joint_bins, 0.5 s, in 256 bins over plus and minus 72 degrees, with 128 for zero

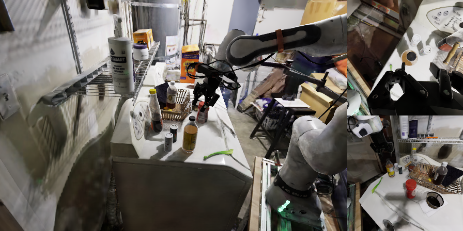R joints 8 -30 -21 -143 14 126 109, 449 -40 231, 27 33 -91, 80 -60 2, 61. Camera 267 662 621, 33 -78 -53, -90 -42 6

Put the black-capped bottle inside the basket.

129 128 128 129 127 127 129 183
